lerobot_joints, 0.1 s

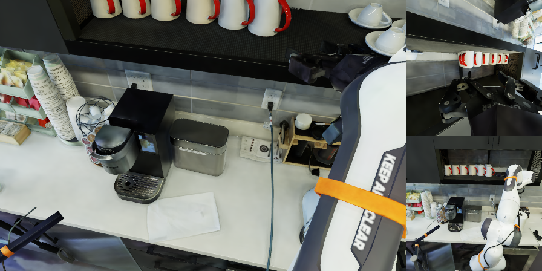R joints 10 -16 -29 -90 63 120 -69, 597 -80 751, 79 58 -18, -59 81 2, 80. Camera 94 3 1029, 63 16 -76, 25 -97 1
{"j1.pos": 10.1, "j2.pos": -15.7, "j3.pos": -28.7, "j4.pos": -90.5, "j5.pos": 62.5, "j6.pos": 120.1, "j7.pos": -68.8, "grip.pos": 91}

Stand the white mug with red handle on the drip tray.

{"j1.pos": 8.7, "j2.pos": 0.8, "j3.pos": -35.0, "j4.pos": -72.1, "j5.pos": 69.4, "j6.pos": 113.8, "j7.pos": -66.9, "grip.pos": 91}
